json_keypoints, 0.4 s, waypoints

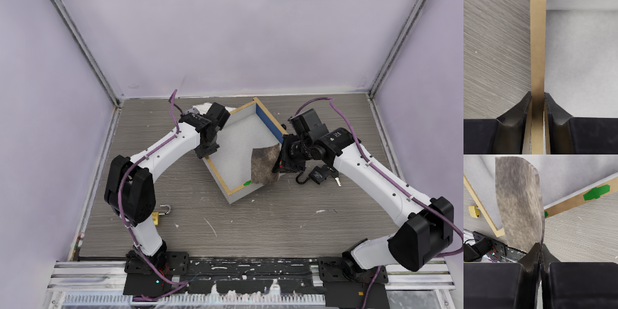R 252 -70 193, 32 48 -82, 1 -86 -50, 2. L 348 172 126, 44 30 -85, 54 -84 -2, 13. Camera -167 8 939, 53 7 -85, 4 -100 -5
{"right": {"points": [213.5, -127.5, 291.3, 252.1, -60.4, 199.0, 252.3, -79.8, 187.7]}, "left": {"points": [295.7, 136.7, 228.0, 357.4, 158.4, 126.1, 339.5, 186.4, 126.6]}}

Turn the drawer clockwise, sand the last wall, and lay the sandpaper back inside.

{"right": {"points": [213.2, -87.4, 291.8, 252.0, -21.5, 198.8, 252.2, -38.8, 188.8]}, "left": {"points": [327.9, 163.4, 228.7, 390.0, 165.7, 125.6, 386.4, 185.4, 125.8]}}
